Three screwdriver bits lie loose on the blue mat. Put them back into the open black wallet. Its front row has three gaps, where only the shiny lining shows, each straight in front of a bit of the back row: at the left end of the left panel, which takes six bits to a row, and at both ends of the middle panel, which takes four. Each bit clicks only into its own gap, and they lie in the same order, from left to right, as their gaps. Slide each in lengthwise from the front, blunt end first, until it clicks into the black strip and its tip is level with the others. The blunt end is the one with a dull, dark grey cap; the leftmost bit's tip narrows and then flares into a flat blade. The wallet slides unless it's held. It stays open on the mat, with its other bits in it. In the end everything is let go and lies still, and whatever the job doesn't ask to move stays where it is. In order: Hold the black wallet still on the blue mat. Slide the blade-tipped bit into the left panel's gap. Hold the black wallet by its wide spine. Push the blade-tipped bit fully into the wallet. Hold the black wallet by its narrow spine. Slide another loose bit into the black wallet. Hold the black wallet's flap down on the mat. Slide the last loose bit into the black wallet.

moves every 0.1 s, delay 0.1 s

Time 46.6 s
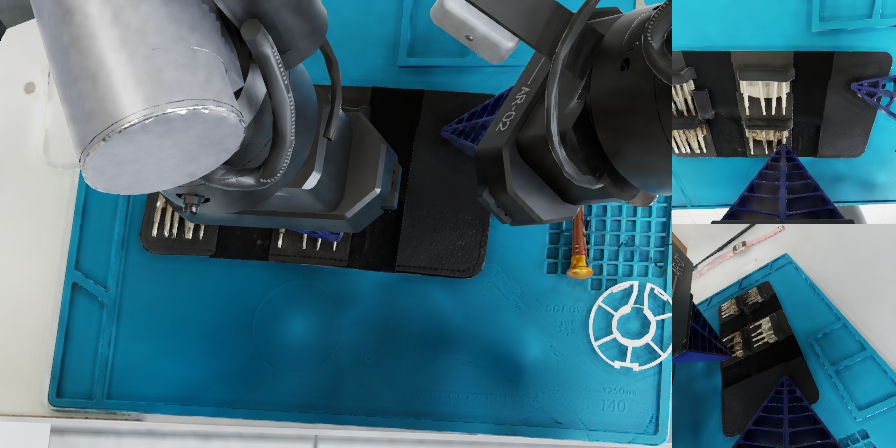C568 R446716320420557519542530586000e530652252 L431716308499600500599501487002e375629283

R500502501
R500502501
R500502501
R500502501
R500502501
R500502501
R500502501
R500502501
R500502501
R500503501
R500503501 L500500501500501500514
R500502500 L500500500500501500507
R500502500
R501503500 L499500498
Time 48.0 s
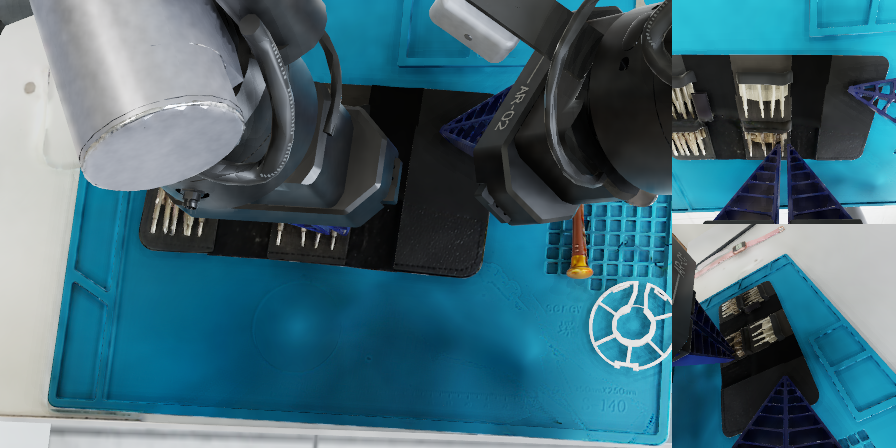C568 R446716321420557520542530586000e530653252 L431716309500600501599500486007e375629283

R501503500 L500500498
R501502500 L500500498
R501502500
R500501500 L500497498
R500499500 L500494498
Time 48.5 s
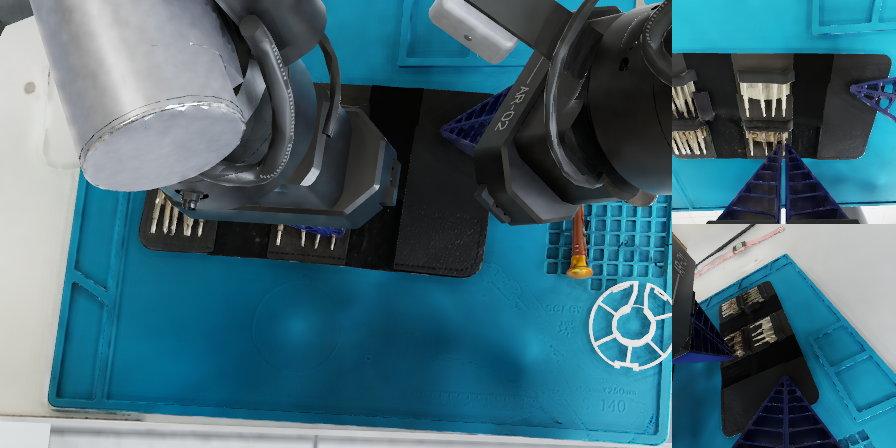C568 R446716321420557520542530586000e530652252 L430716308499600500599501486006e375629283

R500494500 L501490499
R500490500 L501487499
R499484501 L498484500
R499480501 L495481500
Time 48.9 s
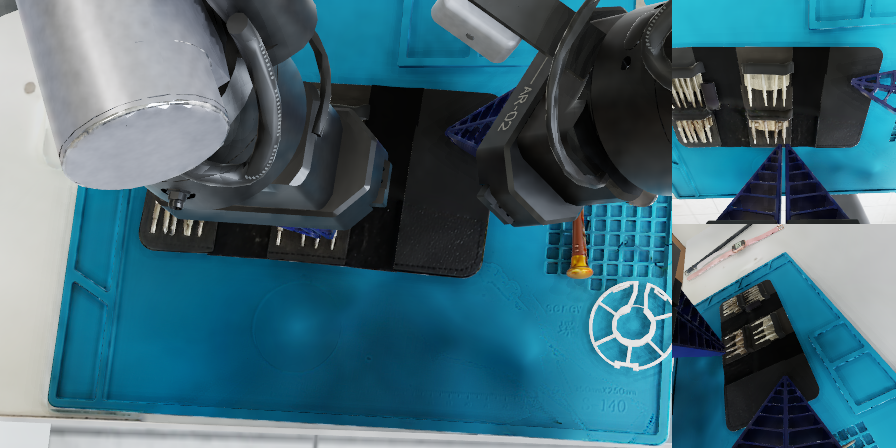C568 R447714320421558519543530585000e532651252 L430711307499600500599501486006e373627284

R505476501 L485479500
R510473500 L476478500
R514475499502501501540 L470481500500500499540
R516480497501501501540 L470486499500500499540
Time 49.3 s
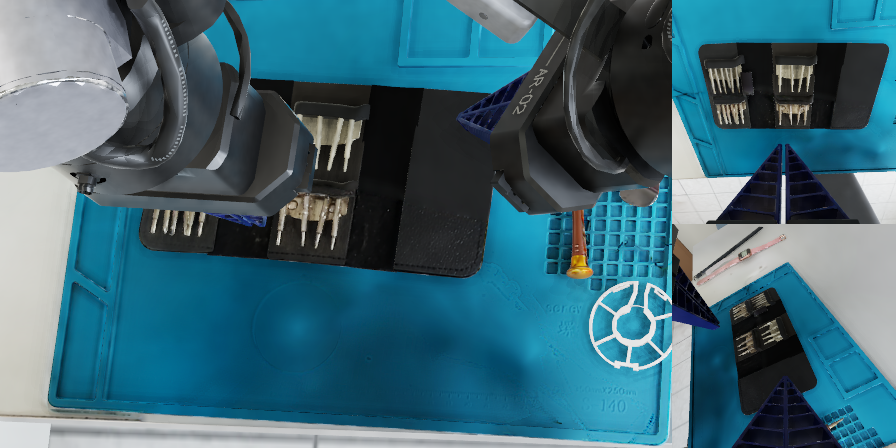C568 R451706319421559520543529585006e537649251 L422703307499600500599501486013e366622282

R512485498501500502533 L477491499500500500525
R510487500501500502513 L482493499500500500506
R510489499 L483494499
R509489500 L484495499
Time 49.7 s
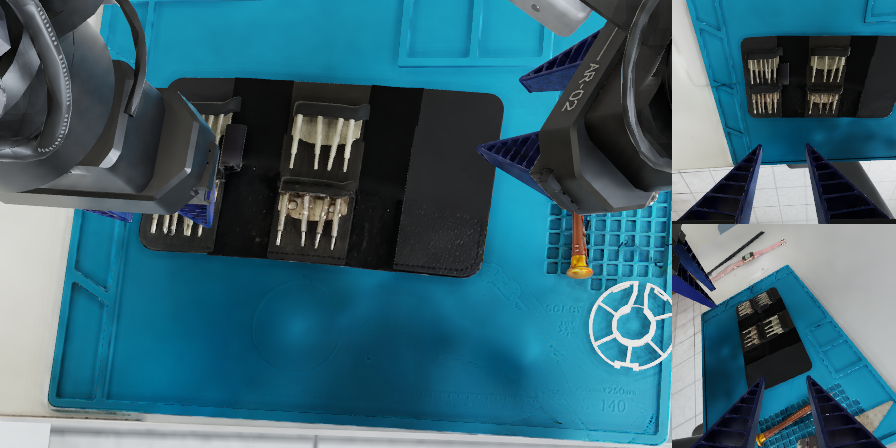C568 R458702318421558520543530585044e543646248 L412699307499600500599501486045e358618279

R506491499 L488496499
R503492500 L492498500e492502494
R502493501 L494498500e494503495
R502493501 L494499499
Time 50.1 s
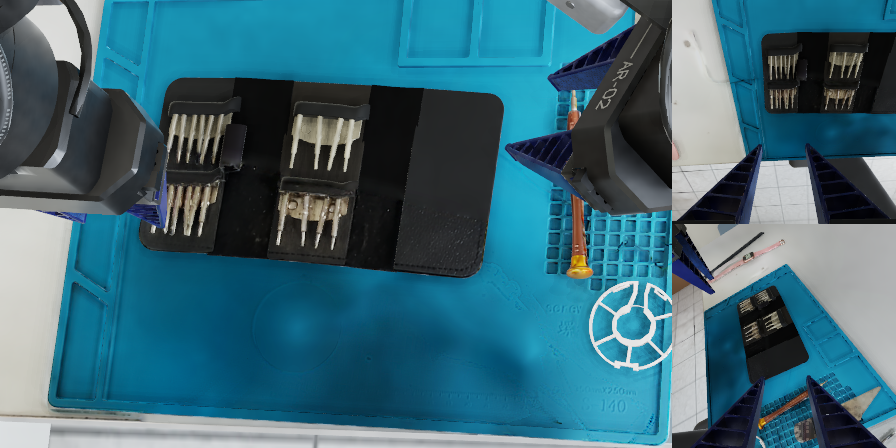C568 R461700317421558520543530585044e545645247 L407697307499600500599501486045e354617277

R502494501e500503496 L494498500
R501494501e500503496 L495499500
R500494501 L496499500
R501494500 L496499499
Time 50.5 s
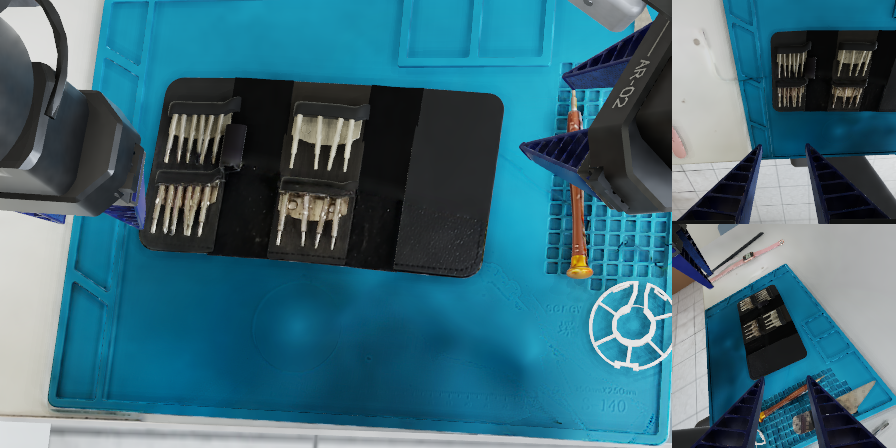C568 R463700316421558520543530585044e546646246 L404697307499600500599501486045e352617276

R501494501 L496499500
R499494502
R498495502
R498495502
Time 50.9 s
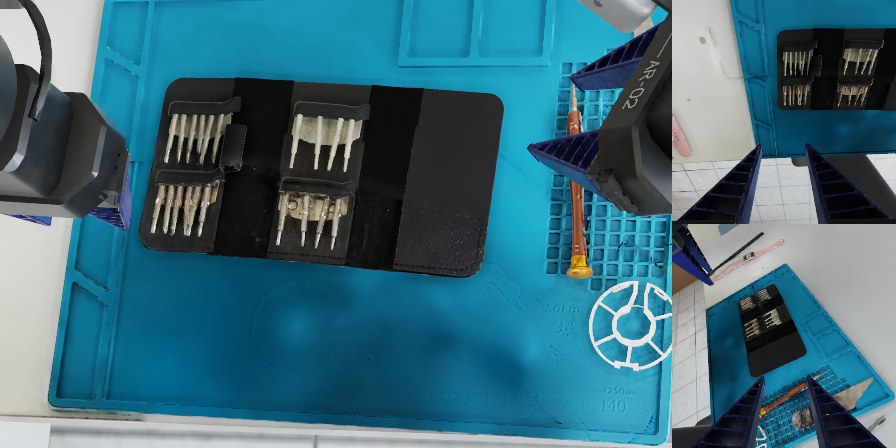C568 R464699316421558520543530585044e546645245 L402697307499600500599501486045e351616275

R498495502
R498497501
R499498501
hold
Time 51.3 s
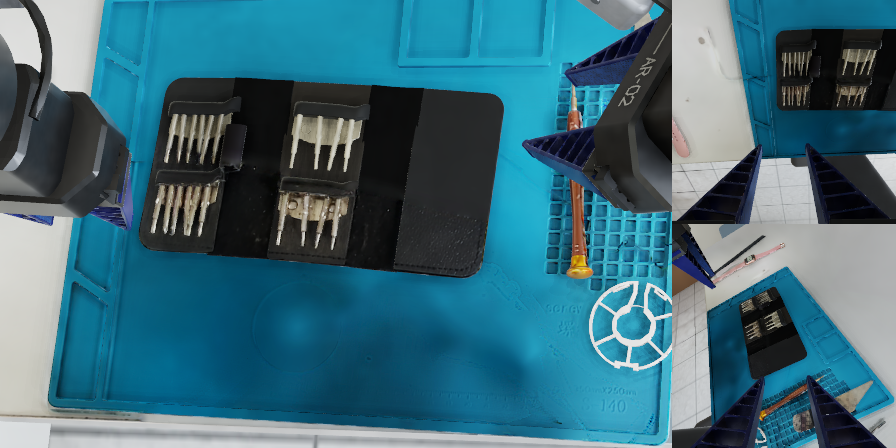C568 R463698316421557520543530585044e546645245 L403697307499600500599501486045e351616275

hold
hold
hold
hold
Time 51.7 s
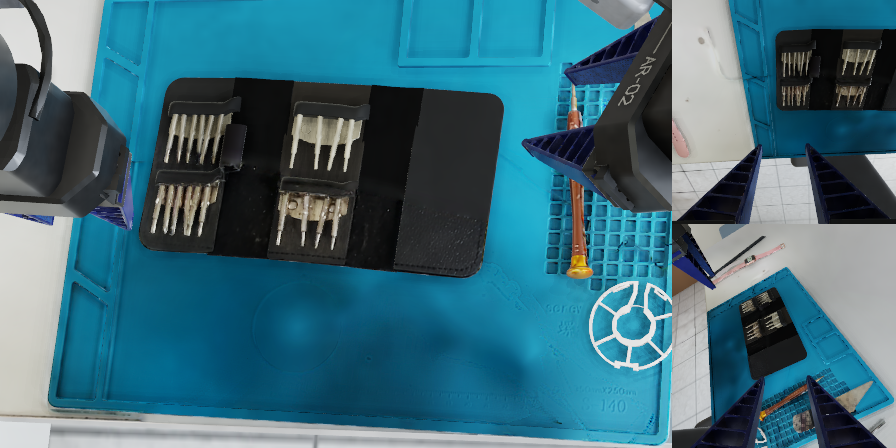C568 R463698316421557520543530585044e546645245 L403697307500600500599500486045e351616275

hold
hold
hold
hold
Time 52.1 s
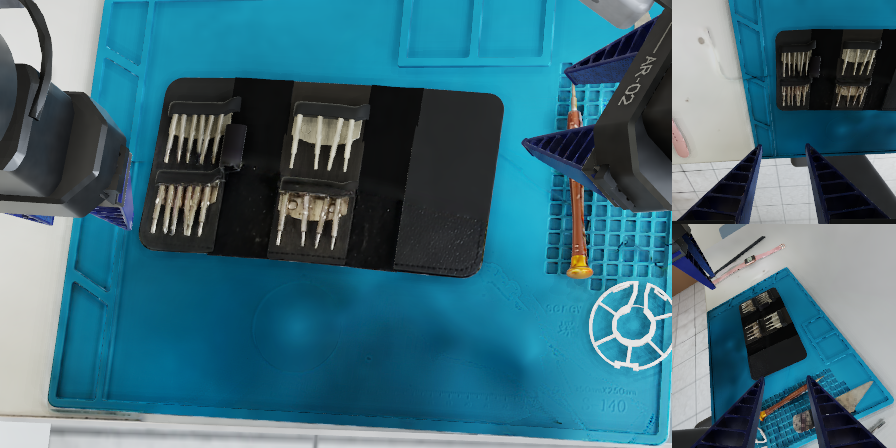C568 R463698316421557520543530585044e546645245 L403697307500600500599500486045e351616275

hold
hold
hold
hold
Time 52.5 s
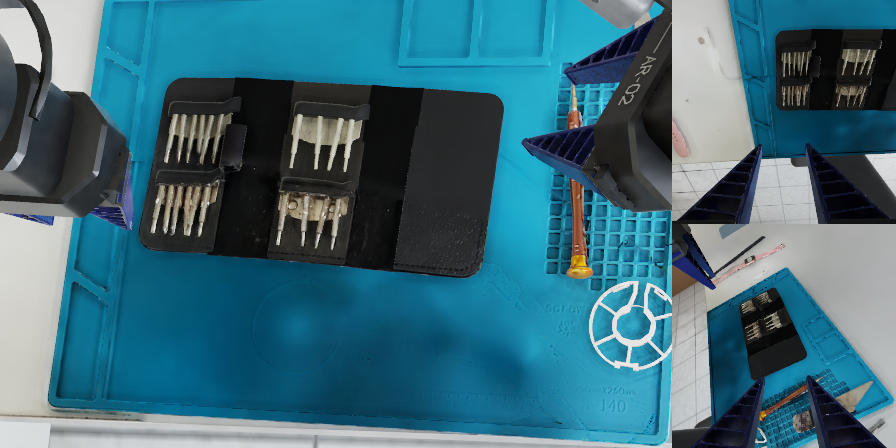C568 R463698317421557520543530585044e546645245 L403697307500600500599500486045e351616275

done
